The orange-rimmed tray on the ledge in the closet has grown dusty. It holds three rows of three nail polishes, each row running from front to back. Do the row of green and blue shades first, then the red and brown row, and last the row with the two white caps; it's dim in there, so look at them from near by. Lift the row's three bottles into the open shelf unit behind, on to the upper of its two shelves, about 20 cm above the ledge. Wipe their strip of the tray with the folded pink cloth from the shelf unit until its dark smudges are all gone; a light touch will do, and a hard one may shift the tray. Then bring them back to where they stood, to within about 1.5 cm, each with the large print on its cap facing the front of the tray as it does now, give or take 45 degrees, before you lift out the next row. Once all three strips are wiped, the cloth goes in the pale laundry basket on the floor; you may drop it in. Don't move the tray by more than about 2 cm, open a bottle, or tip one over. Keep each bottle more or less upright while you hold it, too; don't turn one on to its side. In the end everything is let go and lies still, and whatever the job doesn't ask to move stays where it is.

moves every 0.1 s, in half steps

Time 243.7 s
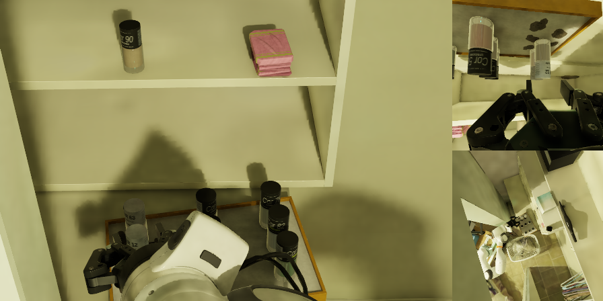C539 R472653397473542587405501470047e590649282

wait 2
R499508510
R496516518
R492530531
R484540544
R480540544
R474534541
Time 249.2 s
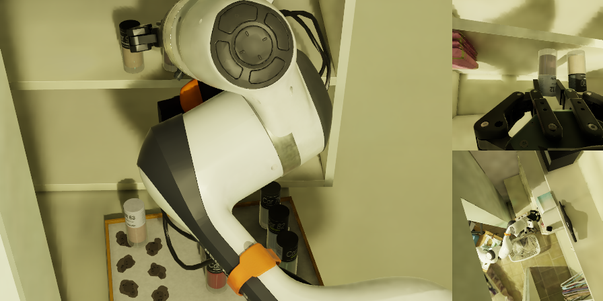C539 R482614450474543587404500471027e539649302

R507496507
R508494503
R508494503
R508494503
R508496501
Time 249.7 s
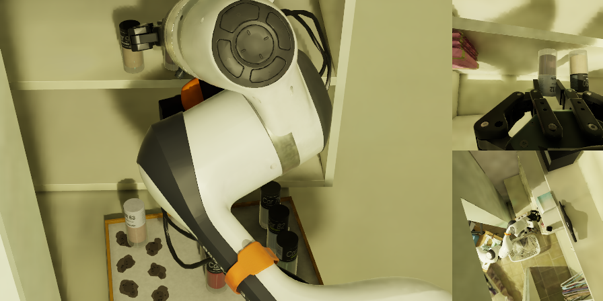C539 R482614451474543587404500471027e538649302

R504496501
R502496498
hold
hold
hold
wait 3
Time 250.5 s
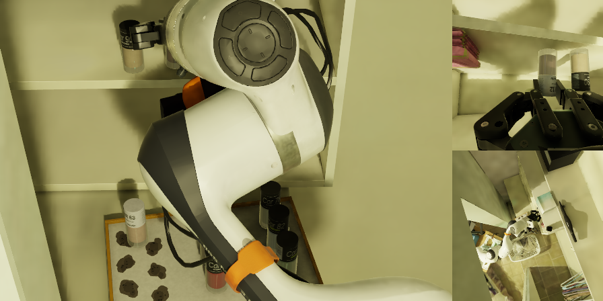C539 R483613451474542587404500471027e538649302

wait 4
R502510500
R502518500
R502518500
R500518500
R500518500
